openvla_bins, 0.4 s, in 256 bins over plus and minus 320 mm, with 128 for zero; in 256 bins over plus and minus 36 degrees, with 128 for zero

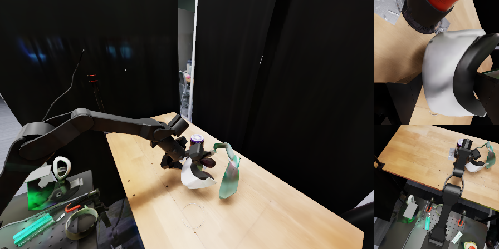R 15 177 556, 56 68 47, 82 -37 -44, 69. Camera 501, 3 -88 -47

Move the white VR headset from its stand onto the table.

137 140 125 113 124 124 171
